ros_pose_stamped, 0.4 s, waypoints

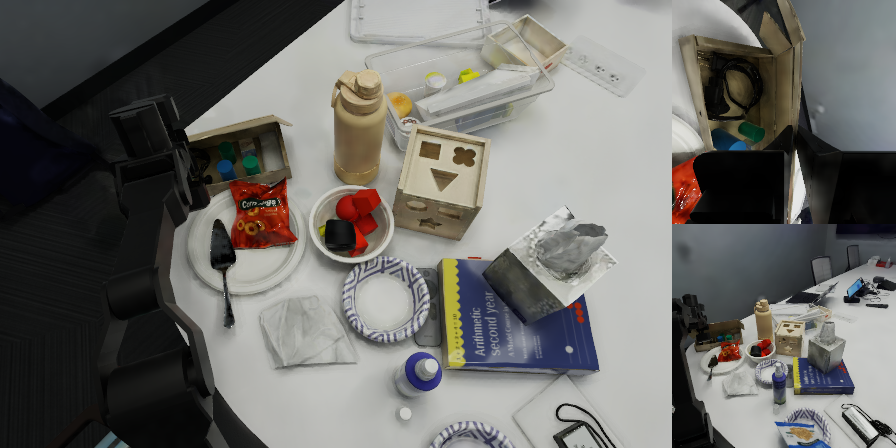R 310 501 150, 46 66 -59, 30 51 80, 2. Camera 156 3 761, 32 29 -90, 66 -75 0
pose: {position: {x: 0.3098, y: 0.5005, z: 0.1500}, orientation: {x: 0.246, y: 0.858, z: 0.427, w: 0.143}}
gripper: {position: 0.0020}

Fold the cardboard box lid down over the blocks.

pose: {position: {x: 0.3031, y: 0.4885, z: 0.1293}, orientation: {x: 0.246, y: 0.851, z: 0.443, w: 0.140}}
gripper: {position: 0.0002}
